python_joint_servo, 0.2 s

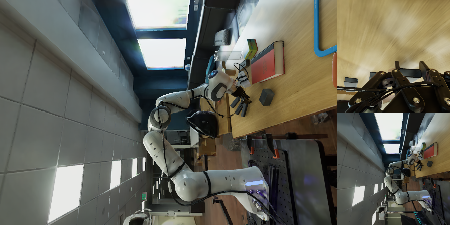R joints -1 52 17 -111 36 141 -145, 467 259 26, -32 52 -79, -84 -54 -2, 42. Camera 193 -828 516, 18 98 4, 0 4 -100
arm.servo_j([-0.015, 0.904, 0.300, -1.946, 0.625, 2.466, -2.526])
arm.gripper.move(0.042)

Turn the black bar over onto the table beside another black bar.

arm.servo_j([0.011, 0.900, 0.277, -1.953, 0.616, 2.494, -2.490])
arm.gripper.move(0.003)
